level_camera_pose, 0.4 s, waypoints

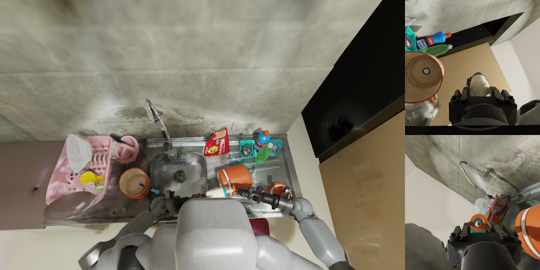R 179 989 224, -96 1 27, 16 82 54, 43. L 55 1025 205, 94 -30 17, -21 -90 -39, 48. Camera 1378, 1 88 47, 100 -1 0
R545747306404501527516582554043 L514756301594470517479410461048

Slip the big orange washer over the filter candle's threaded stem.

R543748305403502525516582554031 L514756301594470517479410461037
